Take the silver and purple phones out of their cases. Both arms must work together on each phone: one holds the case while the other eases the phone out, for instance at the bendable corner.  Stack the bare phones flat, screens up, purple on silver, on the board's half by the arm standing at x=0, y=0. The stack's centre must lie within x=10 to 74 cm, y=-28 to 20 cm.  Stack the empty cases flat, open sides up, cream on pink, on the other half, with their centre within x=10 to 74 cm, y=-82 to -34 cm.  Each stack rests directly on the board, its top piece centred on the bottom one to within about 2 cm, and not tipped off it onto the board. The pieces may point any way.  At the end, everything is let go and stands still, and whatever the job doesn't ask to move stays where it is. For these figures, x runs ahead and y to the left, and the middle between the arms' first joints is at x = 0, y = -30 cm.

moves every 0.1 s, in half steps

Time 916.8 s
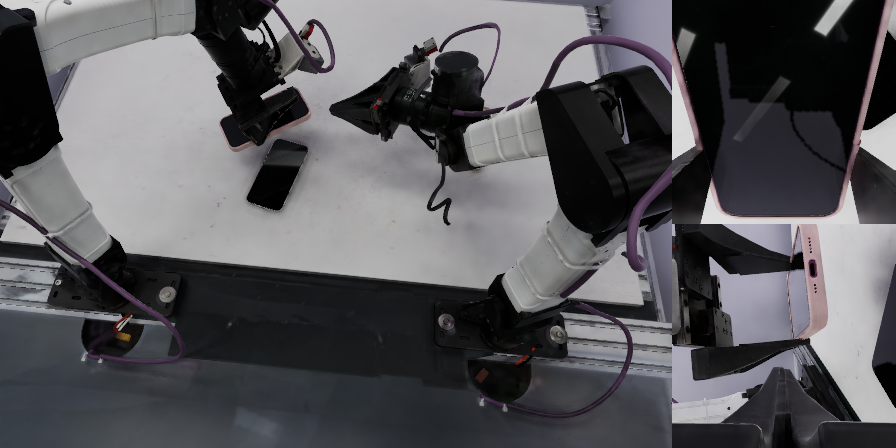C566 R499640363415523548520597489000 L467651363527596505543493410075

R481480508513490506500 L518472497500502490490
R481482508513490506500 L511480496500502492490
R483484507511492504500 L505486495
R488488502509494502500 L502488498
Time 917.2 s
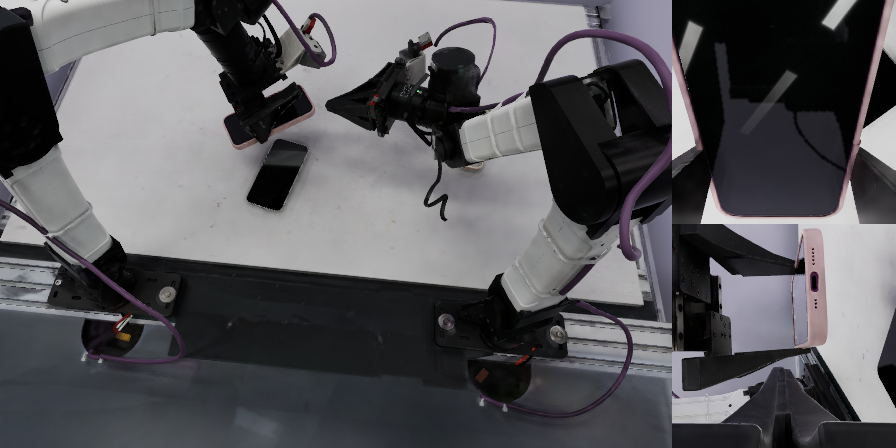C566 R498639364413520546519598493000 L468650362530595504542490410075

R494490501506496501500 L502488500
R498496500 L500488502
L500490502
R502504500 L500494502
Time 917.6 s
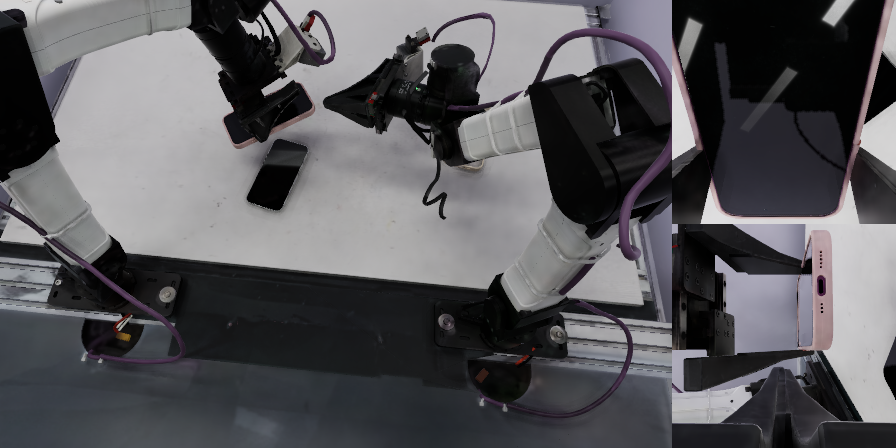C566 R497637364412518545518598495000 L468649362531595505542491410075

R502504500
R502504502
R502504502 L498502502
R502504502
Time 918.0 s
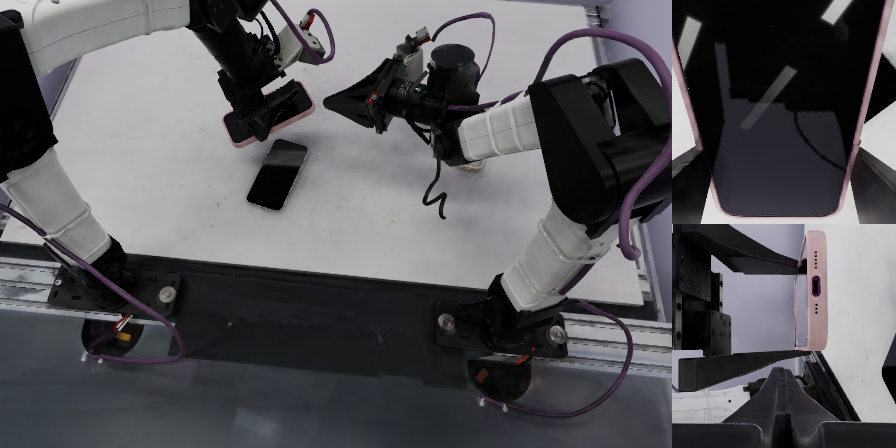C566 R497637364412518545518598496000 L468648362532595505542491410075

R502504502
R502504500
R502504500
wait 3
R495502505500504502500
R489500508503504504500
R478506510
R465508509505502503500
R465504507505500503500
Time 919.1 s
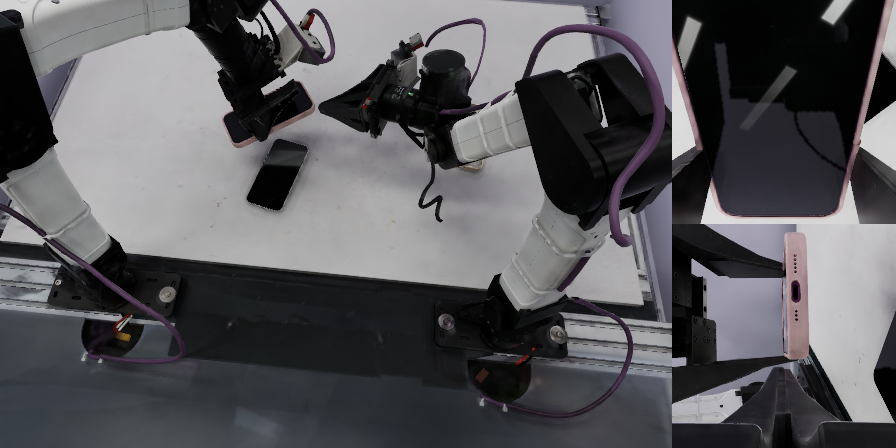C566 R495641364413520545519598495000 L468648362532595505542491410075

R469496508505500505500
R481486510507502507500
R490482510507504507500
R494482509505504505500
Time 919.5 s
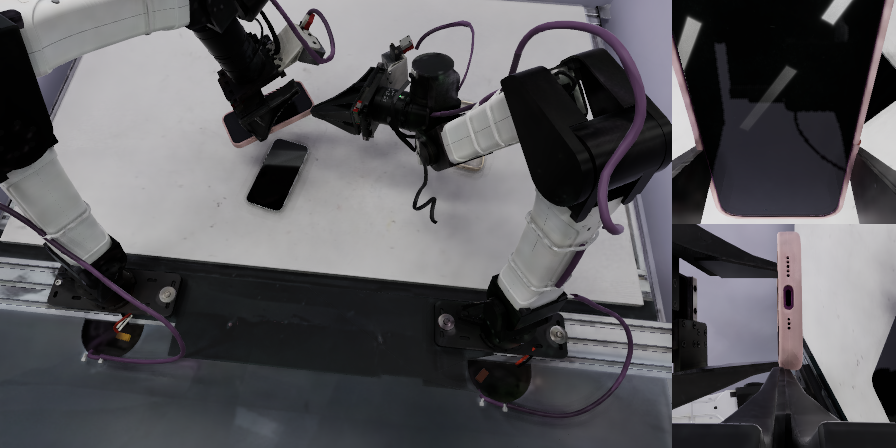C566 R492642364412519543520598496000 L468648362532595505542491410075

R493482507505502505500
R495482507503502506500
R495482507503502506500
R495484507503502506500
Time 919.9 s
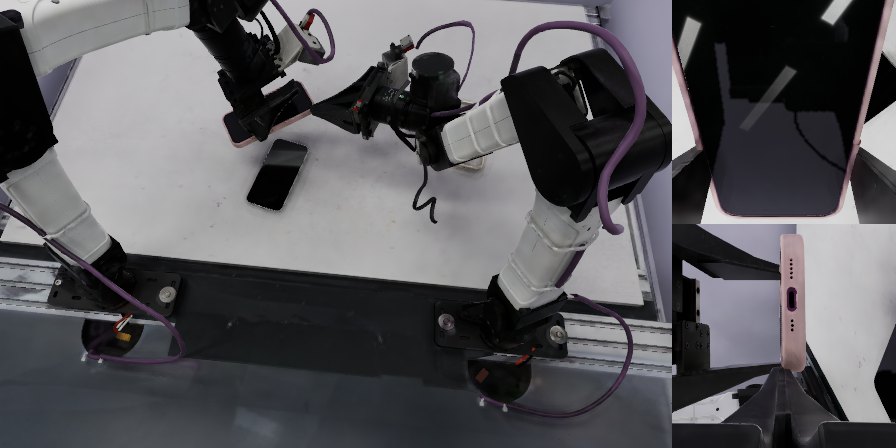C566 R492642364412519544519598496000 L468648362531595505542491410075

R495484505505502503500
R497488505
R498492502
hold
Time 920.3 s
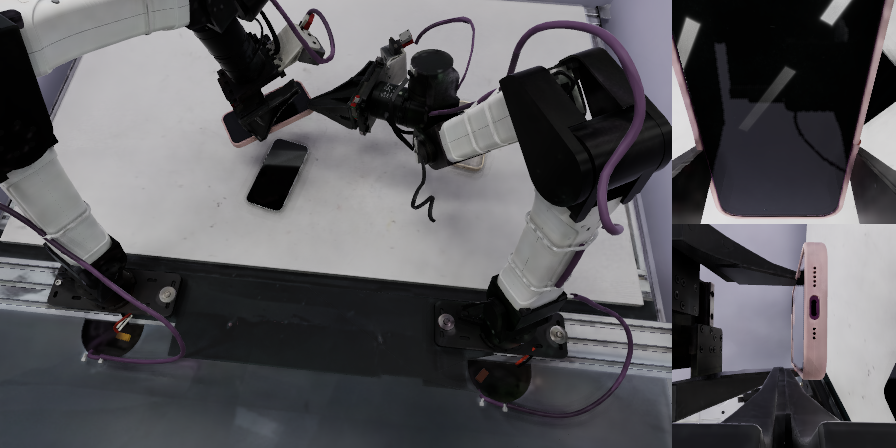C566 R490639366412516545517599498000 L468648362531595505542491410075

R504504497
R504506497
R504506497
R502504498
R502504498
R502504498
R502504498
R502504498
R502504498
R502504498498500500526
R502504498498498500526
R503504495498498500523
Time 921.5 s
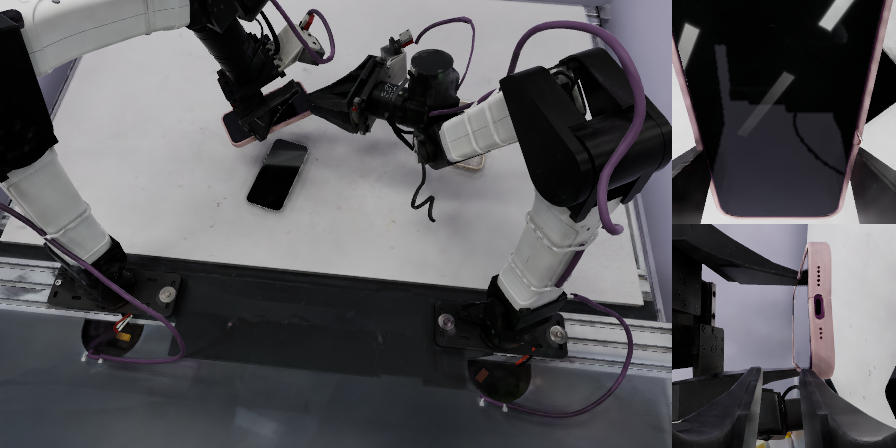C566 R490639366412516545517599498023 L468648362531595506542492410075

R505504495
R505506495
R505506493
R505506493498500498506
R505506493498500498506
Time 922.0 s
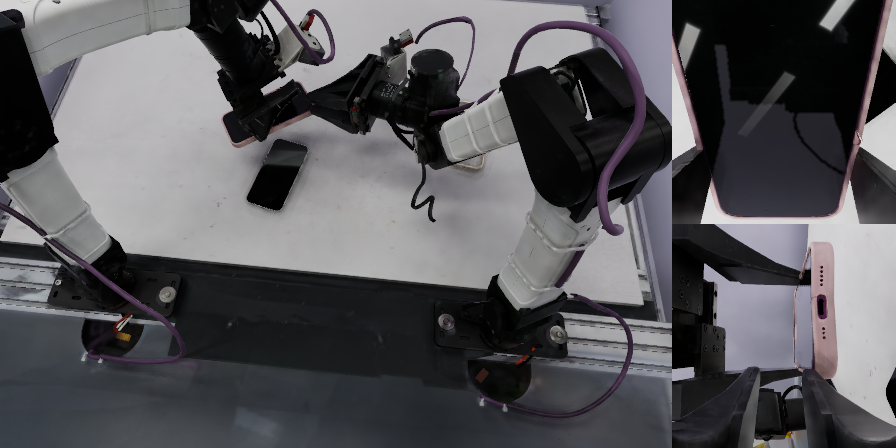C566 R490639366412515545517599499028 L468648362531595505542492410075

R505506493498500498505
R505510495
R505510495
R503508495
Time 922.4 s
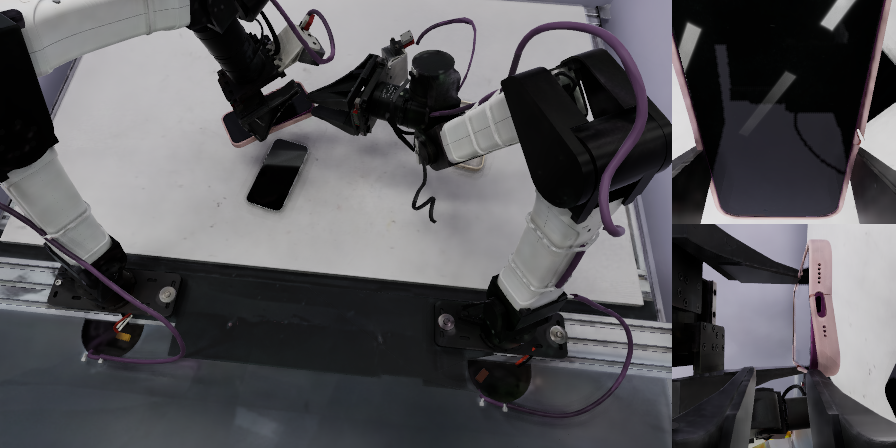C566 R491639365412516545517599498030 L468648362531595505542491410075

R501504496498500498506
R500502498500498500506
hold
hold
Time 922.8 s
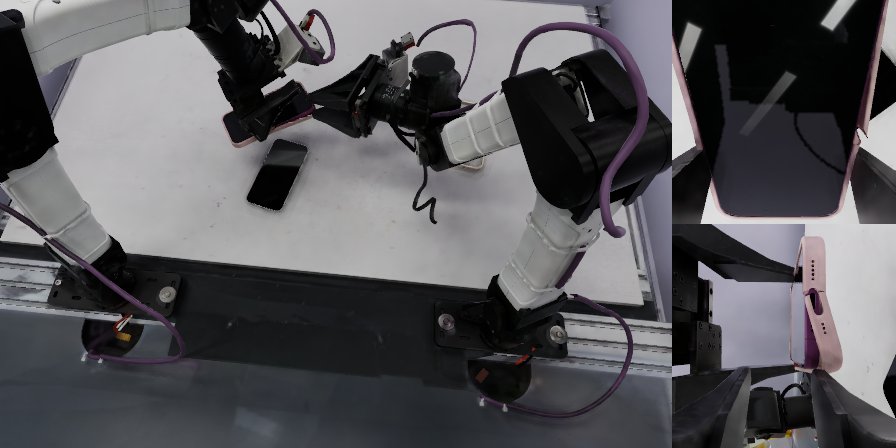C566 R491640365412517545517598497035 L468648362531595505542491410075

hold
hold
hold
hold
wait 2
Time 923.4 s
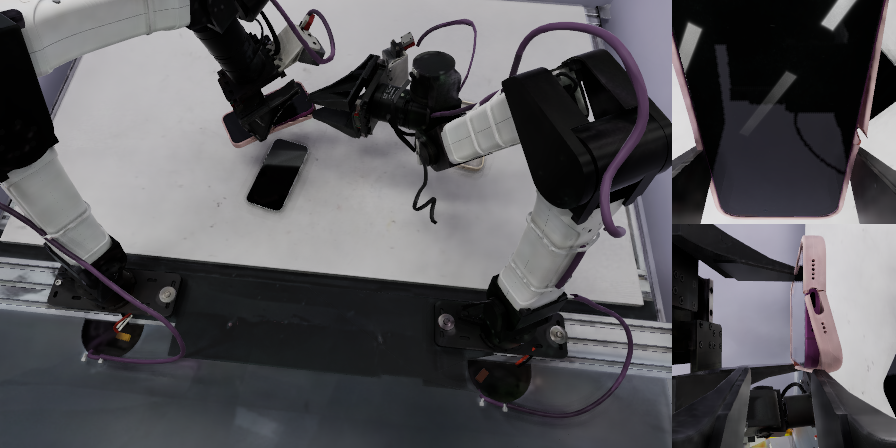C566 R491640365412517545517598497035 L468648362531595505542491410075

hold
R496500503
R496500503
R496500503
R496500503502500500509
R496500503502500500509
R495500505500502500510
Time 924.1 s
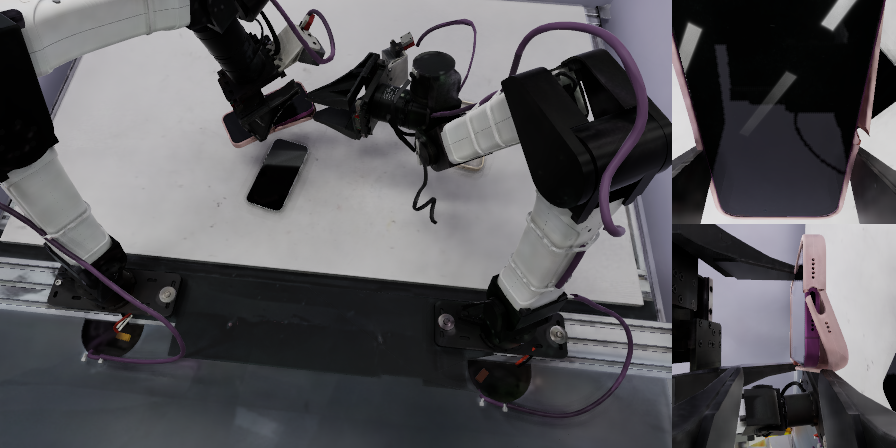C566 R491640365412517544517598497044 L468648362531595505542491410075

R497500507500502500505
R495498507
R494496509
R494494509
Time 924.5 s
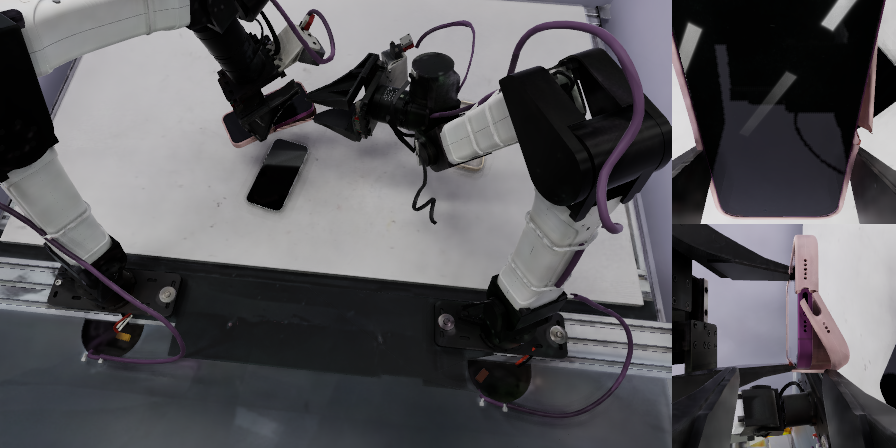C566 R491641365412517544518598497047 L468648362531595505542491410075

R495494507
R495492507
R495490507
R495490507
R495492505
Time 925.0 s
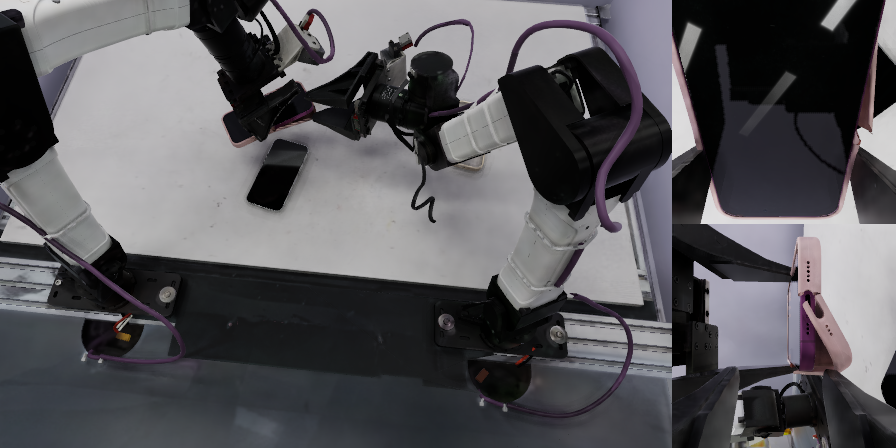C566 R490640365412517544517598497048 L468648362531595505542491410075

R499496504
hold
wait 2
R497500505
R491500508
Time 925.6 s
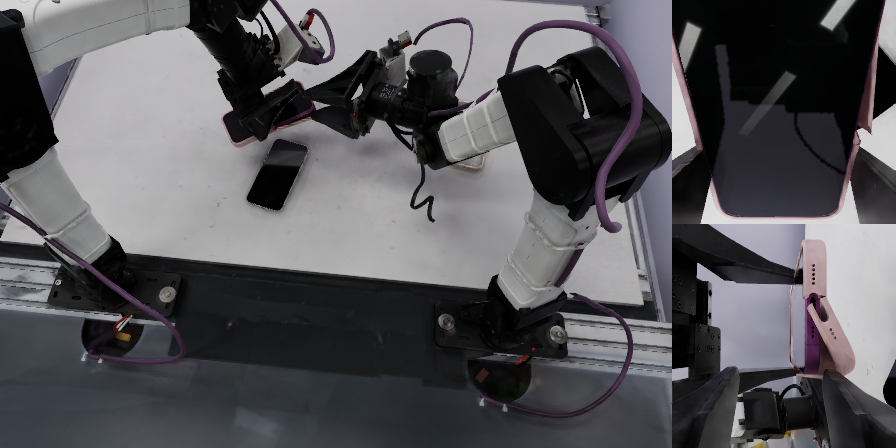C566 R490640365412516545517598498048 L468648362531595505542491410075

R487502509
R486506511500500500500
R485514509500500500494
R485518509500500502494
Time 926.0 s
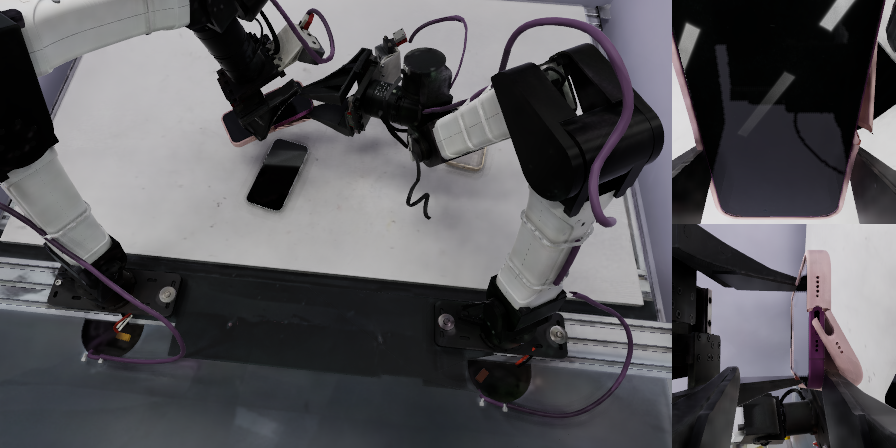C566 R488640367412516545517598498047 L468648363531595506542492410075

R489522506500500502480
R495522505500500502484
R500518502500500500475
R500512502500500502486
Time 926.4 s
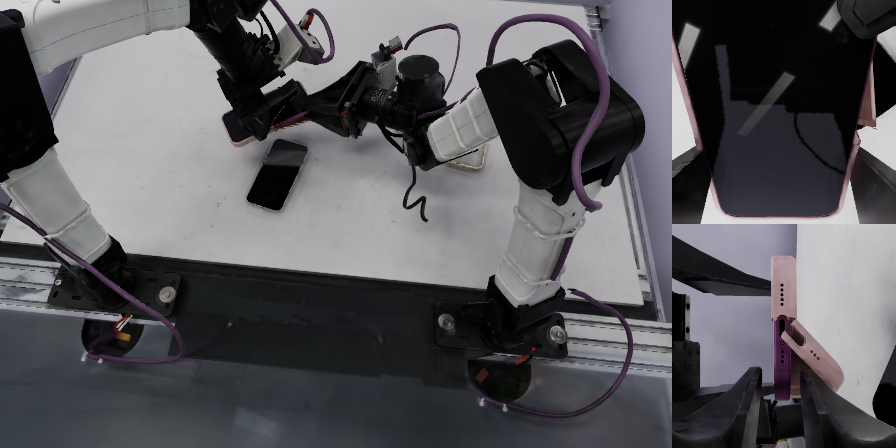C566 R487645367412517545518598497019 L468648363531595506542492410075

R502508500500500502483
R502506500502500502492
R502504500500500502488
R504508499500500500492
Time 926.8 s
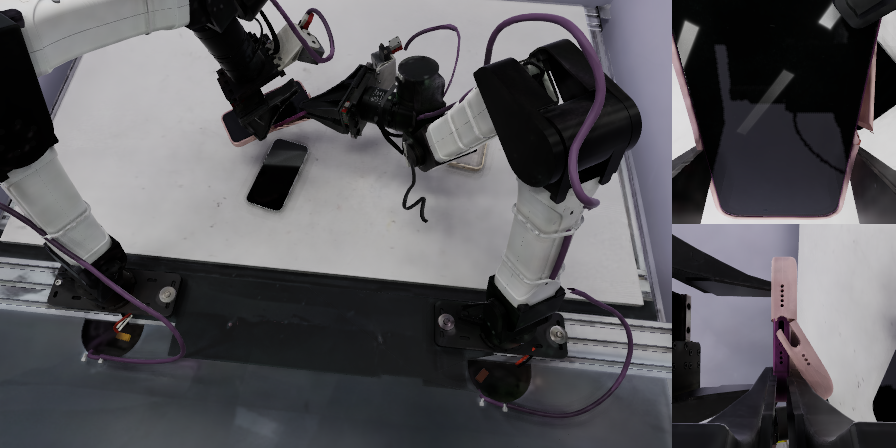C566 R487645368412516545517599498008 L468648363531595506543492410075

R504508497500500500492
R504508497500500498493
R504508497
R504508497
R504508497
R502508498
R502508498
R502508498
R502506498
R502506498
R501506496
R502506498
R502506498
R502506498
R502506498
R502506498
R501514496491500496493
R503520493484502493493
R501516494478502490493
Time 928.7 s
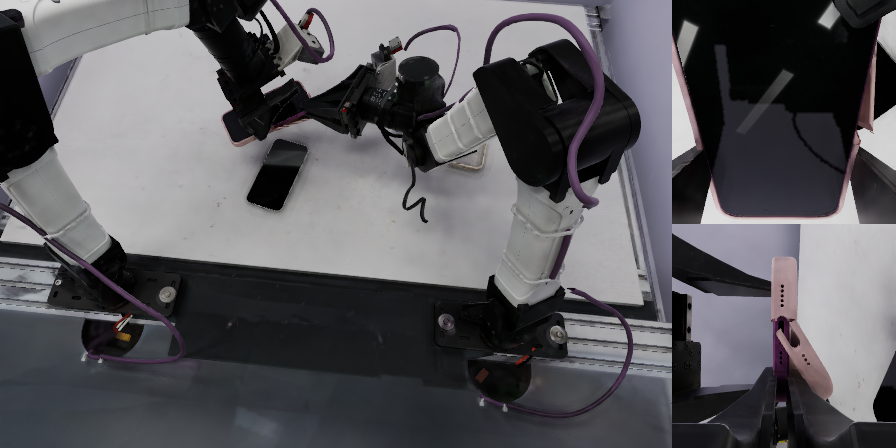C566 R487645368412516545517599498008 L468648363531595506543492410075

R501510496473504487493
R501506496471504485493
R500502498469506486493
R496500501469506486493 L497502505
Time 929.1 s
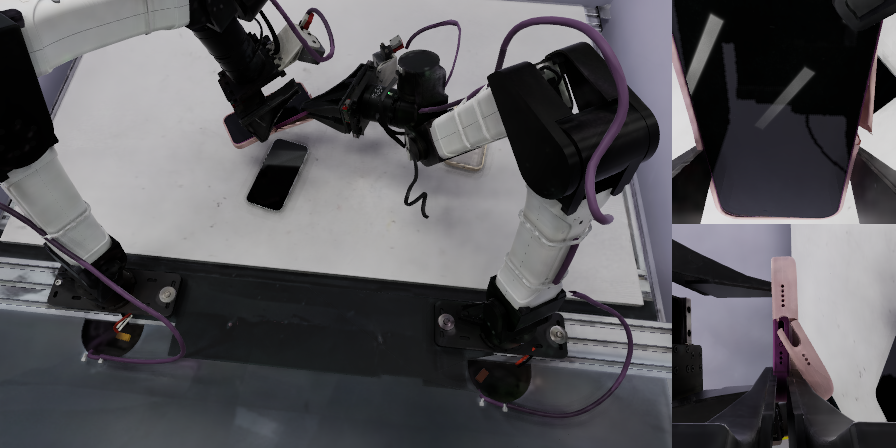C566 R488644367413523544521597491008 L469648362533594504542489410075

R494496503467506486492 L495502507
R493486503471506489492 L495502507
R493478503476506490492 L495502507
R494464499487504496492 L495502507
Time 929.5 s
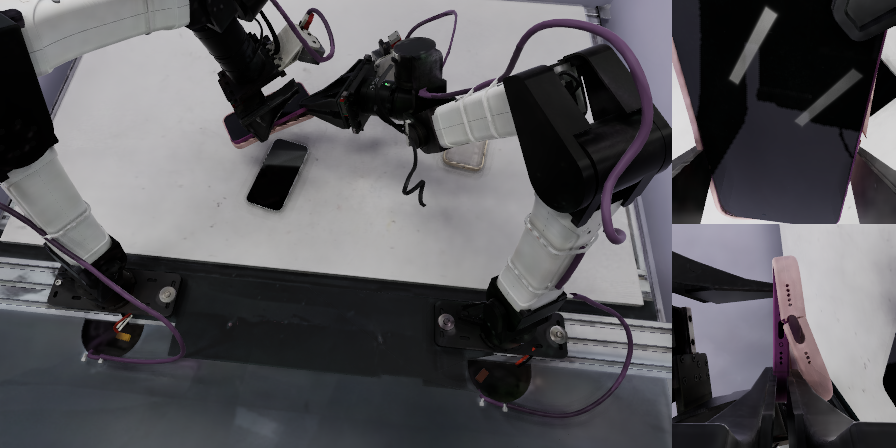C566 R487642367415530543525595483008 L469648362532595504542489410075

R493450497496502501492 L495502507
R496450501503500506492 L495502507
R497448505510498510492 L493502507
R498452509512498512492 L493502507
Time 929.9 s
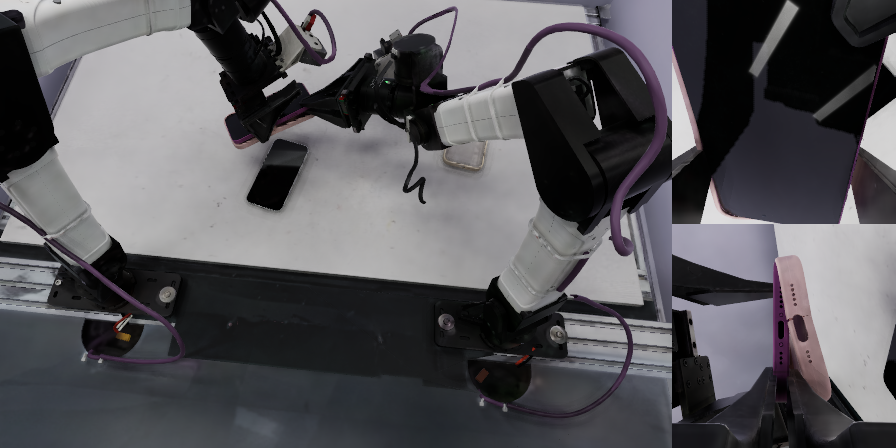C566 R488642366416533543527594481008 L469648361532595504541490410075

R500456510512498512493 L493502507
R498456509512498512493 L493502507
R497460507508498511493 L493502505
R497460507506498511493 L493502503
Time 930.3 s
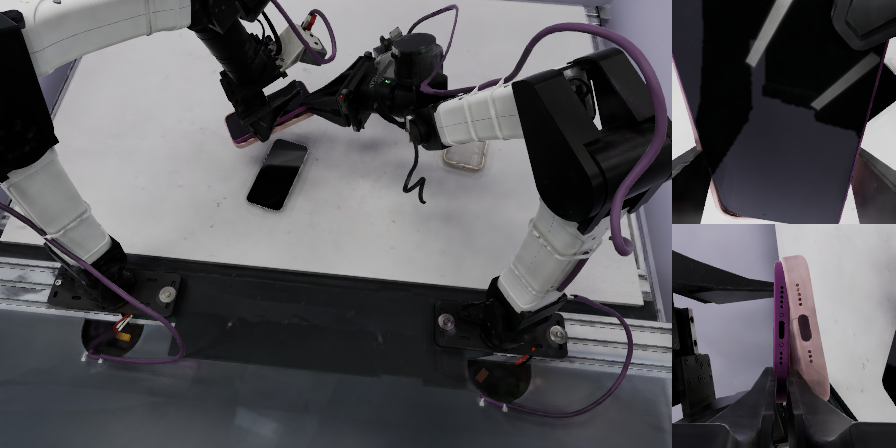C566 R488641367416532544527595484008 L469648362532594505541490409075

R497460505506498511493 L494502503
R497460505507498513493 L494502503
R497460505507498513493 L496502501
R497462505506498511493
R497462505506498511493
R497464505504498511493 L496502499
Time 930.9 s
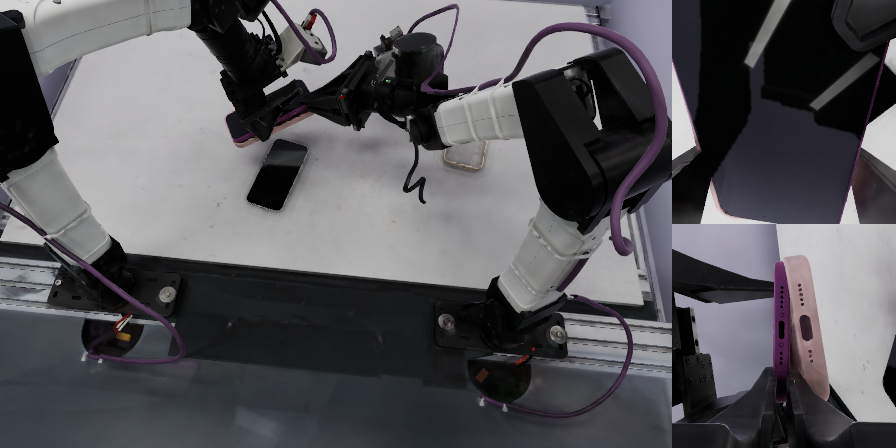C566 R488640367416531544527595485008 L469648362532595506541491409075

R496466503504498511493 L496502499
R496472503503498507493 L497500496
R494482499 L501500494
R494488499 L501500494
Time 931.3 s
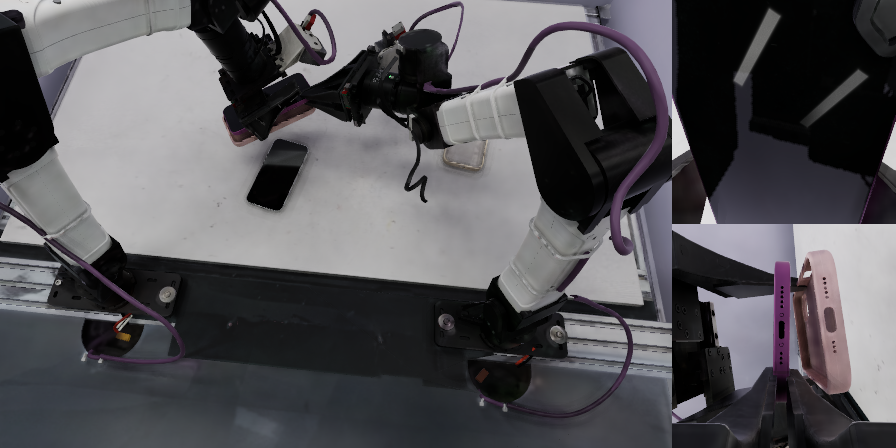C566 R488638368414527544523596486008 L468648363531595507541493409075

R496490499 L501500494
R496490501 L501500494
R498490502 L503500495
R498490502 L503500495
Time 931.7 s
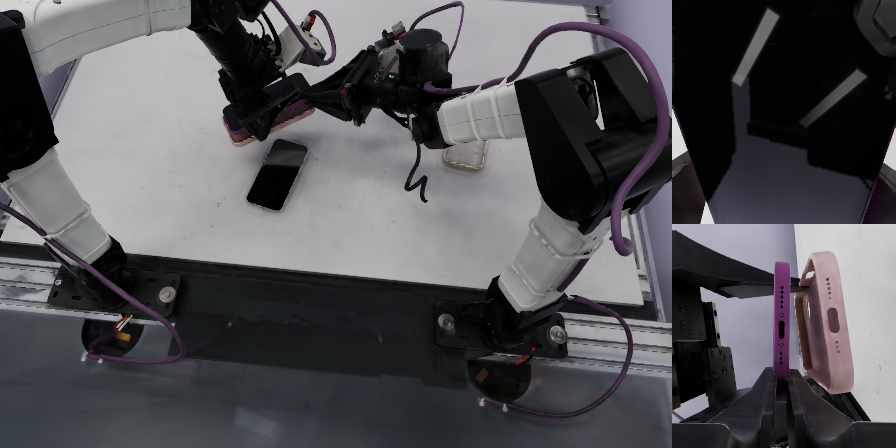C566 R488637367414527544523596486008 L468648363530595506541493409075

R498492502 L504500497
R498496502 L504500497
L504500497
R500506500
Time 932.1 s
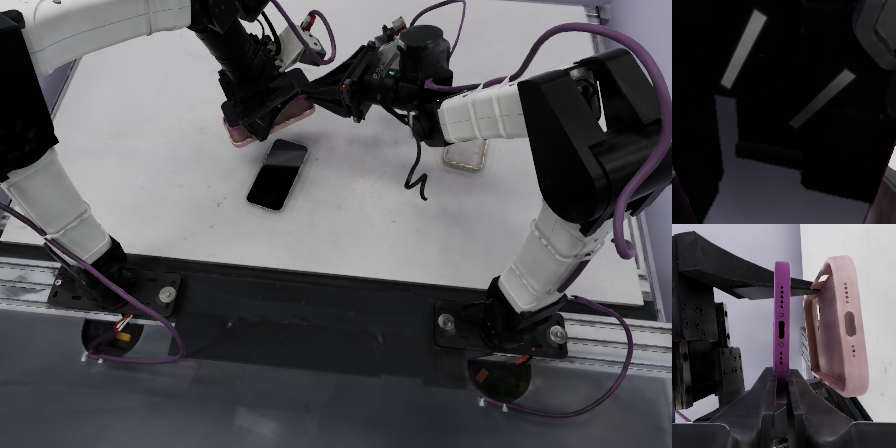C566 R488636368414525544522597487008 L468648362531595506541492409075

R500508500
R500508500
R500506500
R500506500
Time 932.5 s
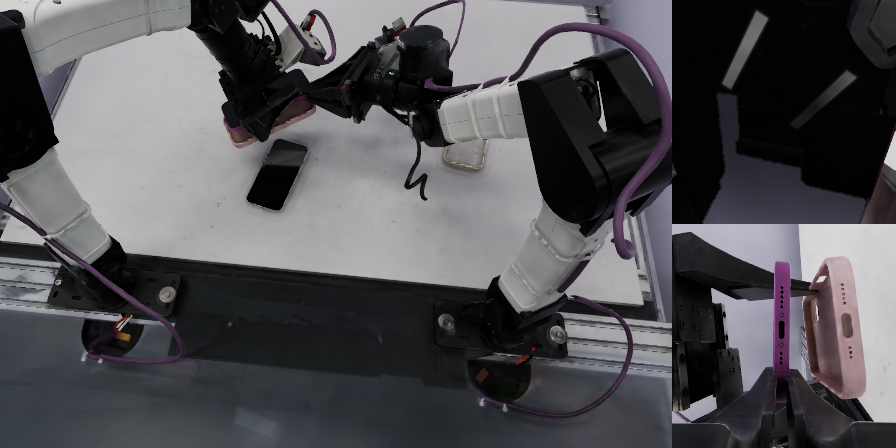C566 R488636368414526544522597487008 L469648362531595505542491409075

R500504500
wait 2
R508504498498496498493 L494502499
R515506495498492498493 L489502498500502500490
R542502504498492498493 L478504490
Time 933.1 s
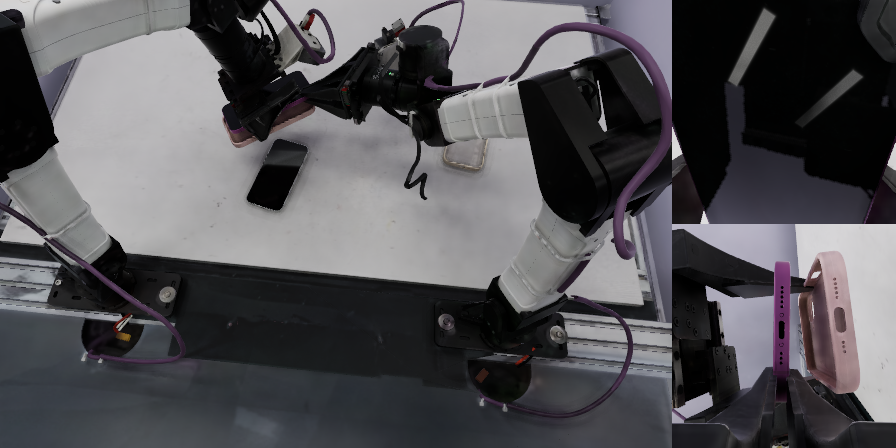C566 R488637368414527543523596486008 L468648362532595505542491410075

R564496514498490498493 L468506484
R590486534500494498493 L464506484502498502490
R600474546504498499493 L470502493506496499490
R588470546514498497493 L496504491508494498490
